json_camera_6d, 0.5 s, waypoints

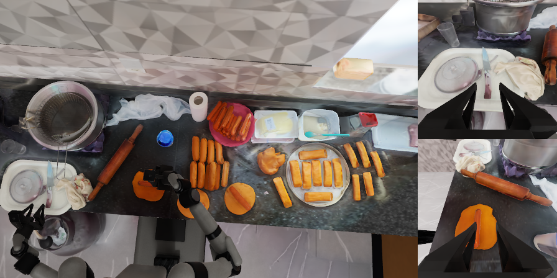R -248 164 1167, -78 4 62, 10 -98 19, 37. L -736 290 1157, 3 -73 68, 100 4 0, 44. Camera 1289, 0 -19 -98
{"right": {"position": [-0.248, 0.164, 1.167], "rotation": [-0.614, -0.208, -0.762, 0.096, -0.977, 0.190], "gripper": 0.037}, "left": {"position": [-0.736, 0.290, 1.157], "rotation": [0.022, -0.684, -0.729, 0.999, 0.037, -0.004], "gripper": 0.044}}

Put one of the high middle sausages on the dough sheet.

{"done": true}
